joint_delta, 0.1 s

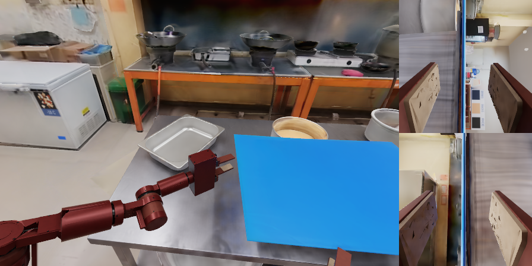R joints -55 91 2 -103 96 -131 -19, 392 -291 165, 77 -64 -1, -1 1 -100, 38. L joints 1 92 14 -54 -74 -21 -98, 693 -103 165, 46 -89 -1, 1 -1 100, 37. Base. Camera 223 -1 614, 82 -1 -57, -1 -100 -1

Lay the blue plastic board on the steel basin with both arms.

R471512498499463504486501 L502469490466504504509501
